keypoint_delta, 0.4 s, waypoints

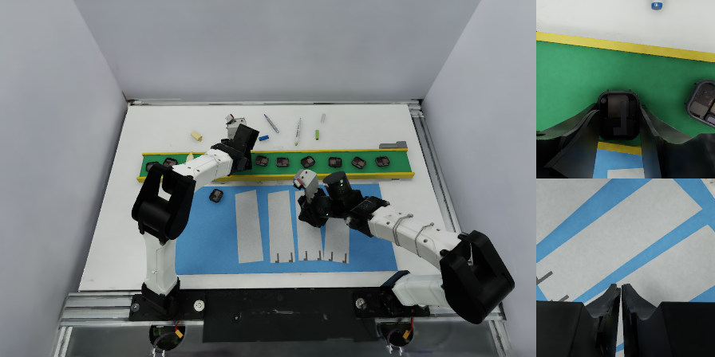R 93 870 398, -67 66 34, 55 13 82, 0. L -111 903 606, -14 74 66, 99 6 14, 36. Camera 962, -1 86 52, 100 1 0

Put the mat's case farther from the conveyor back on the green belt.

R500500500500500500500500500 L500507509508491505521497511
